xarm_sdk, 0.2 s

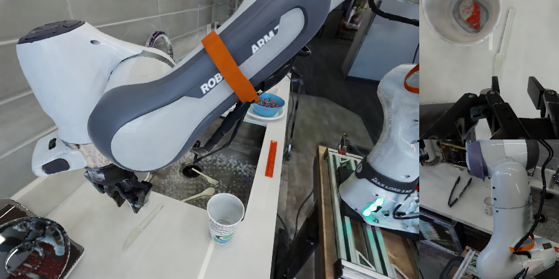R 565 365 302, -1 -8 -100, -100 -6 1, 40. Camera 321 553 692, 27 -75 -61, -92 -38 6
arm.set_servo_cartesian([564.7, 365.2, 301.9, 179.4, -4.5, -86.8])
arm.set_gripper_position(384)

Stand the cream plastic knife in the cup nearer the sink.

arm.set_servo_cartesian([566.7, 357.6, 260.6, 180.4, -7.2, -91.8])
arm.set_gripper_position(381)
